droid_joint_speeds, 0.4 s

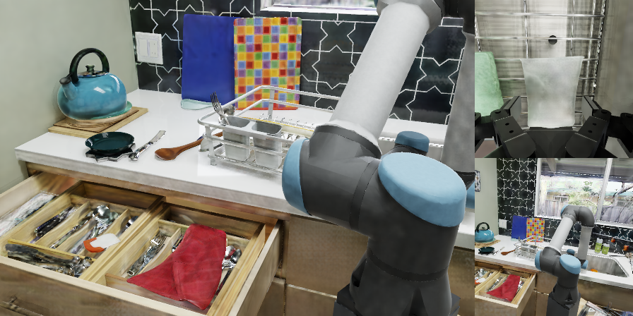R joints -260 -43 130 -174 -88 72, 214 -380 58, 2 7 -100, -47 88 5, 76. Camera -221 538 749, 68 -60 -43, -66 -75 0

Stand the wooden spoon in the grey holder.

[0.18, -0.79, 0.00, 0.71, -0.16, 0.12, 0.31]
